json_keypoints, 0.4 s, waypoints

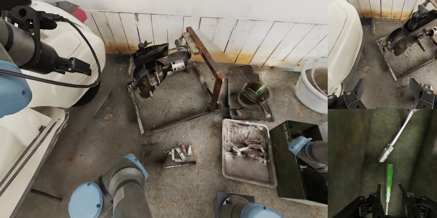R 236 -679 83, 0 0 -100, 10 -100 0, 35. L 372 340 617, 49 2 -87, 0 -100 -2, 88. Camera 73 0 939, 49 10 -87, 11 -99 -5
{"right": {"points": [236.6, -679.2, 202.5, 233.4, -651.9, 82.5, 238.9, -707.0, 82.6]}, "left": {"points": [313.4, 338.0, 721.2, 372.4, 286.2, 615.7, 372.2, 393.8, 617.6]}}

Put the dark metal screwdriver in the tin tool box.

{"right": {"points": [236.4, -679.7, 353.4, 232.9, -652.5, 233.4, 238.3, -707.2, 233.4]}}
